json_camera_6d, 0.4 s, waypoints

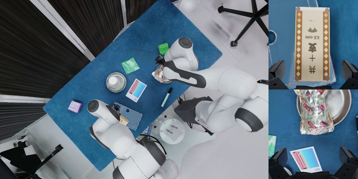R 171 -122 1353, -22 31 93, 69 72 -7, 80. L -130 174 1444, 25 27 93, -61 79 -7, 85. Camera 1496, 0 -10 -99
{"right": {"position": [0.171, -0.122, 1.353], "rotation": [0.685, -0.626, 0.372, 0.694, 0.716, -0.073], "gripper": 0.080}, "left": {"position": [-0.130, 0.174, 1.444], "rotation": [0.754, 0.547, -0.364, -0.606, 0.792, -0.067], "gripper": 0.085}}

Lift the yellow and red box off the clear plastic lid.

{"right": {"position": [0.171, -0.122, 1.353], "rotation": [0.685, -0.626, 0.372, 0.694, 0.716, -0.073], "gripper": 0.080}, "left": {"position": [-0.127, 0.175, 1.454], "rotation": [0.752, 0.546, -0.370, -0.610, 0.789, -0.073], "gripper": 0.085}}
